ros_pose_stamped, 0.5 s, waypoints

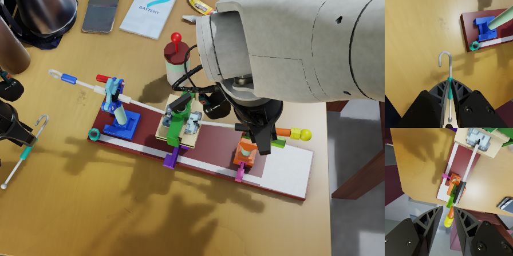R 383 -56 199, 0 -25 -97, 99 16 -4, 22. L 365 398 69, 4 -24 -97, -40 -90 20, 11. Camera 92 42 834, 40 4 -91, 11 -99 0
right_pose: {position: {x: 0.3826, y: -0.0560, z: 0.1987}, orientation: {x: 0.642, y: 0.756, z: -0.097, w: 0.084}}
right_gripper: {position: 0.0219}
left_pose: {position: {x: 0.3651, y: 0.3983, z: 0.0689}, orientation: {x: 0.972, y: -0.199, z: 0.043, w: 0.113}}
left_gripper: {position: 0.0105}

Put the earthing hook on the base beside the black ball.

right_pose: {position: {x: 0.3615, y: -0.0536, z: 0.1955}, orientation: {x: 0.520, y: 0.854, z: 0.016, w: 0.030}}
right_gripper: {position: 0.0218}
left_pose: {position: {x: 0.3436, y: 0.2771, z: 0.1195}, orientation: {x: 0.951, y: -0.183, z: 0.099, w: 0.227}}
left_gripper: {position: 0.0000}
